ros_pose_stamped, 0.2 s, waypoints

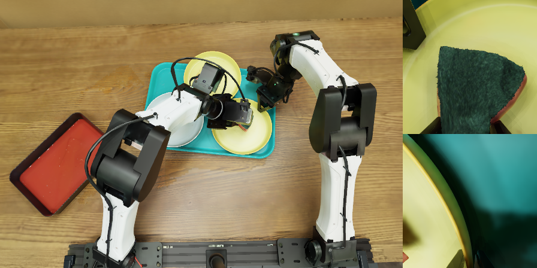R 413 -151 20, -26 28 -92, 58 -72 -38, 4. L 378 -66 30, 2 -65 -76, -95 21 -21, 31. Camera 66 35 788, 33 1 -94, -2 -100 -1
right_pose: {position: {x: 0.4129, y: -0.1508, z: 0.0196}, orientation: {x: -0.923, y: -0.331, z: 0.075, w: 0.179}}
right_gripper: {position: 0.0036}
left_pose: {position: {x: 0.3776, y: -0.0656, z: 0.0305}, orientation: {x: 0.559, y: -0.753, z: 0.285, w: 0.198}}
left_gripper: {position: 0.0309}

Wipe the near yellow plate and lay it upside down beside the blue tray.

right_pose: {position: {x: 0.4129, y: -0.1508, z: 0.0196}, orientation: {x: -0.923, y: -0.331, z: 0.075, w: 0.178}}
right_gripper: {position: 0.0000}
left_pose: {position: {x: 0.3619, y: -0.0587, z: 0.0229}, orientation: {x: 0.617, y: -0.720, z: 0.259, w: 0.186}}
left_gripper: {position: 0.0000}
